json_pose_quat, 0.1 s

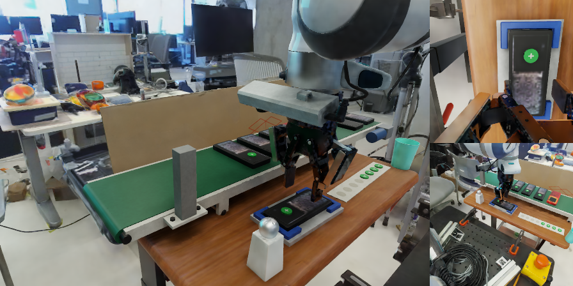R 491 63 57, 0 -1 -100, 100 2 0, 51. Camera 251 422 295, 75 -55 -37, -59 -81 2
{"arm": {"position": [0.491, 0.063, 0.057], "rotation": [0.003, 0.700, 0.714, -0.006], "gripper": 0.051}}

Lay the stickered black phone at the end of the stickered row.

{"arm": {"position": [0.492, 0.063, 0.043], "rotation": [0.002, 0.697, 0.717, -0.001], "gripper": 0.076}}
